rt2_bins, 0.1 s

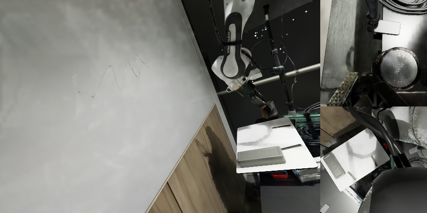R 280 -262 67, -45 -4 -89, -8 100 0, 61. Camera 218 609 435, 60 -78 -18, -76 -49 -42

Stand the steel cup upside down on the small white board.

0 129 134 141 128 128 128 195
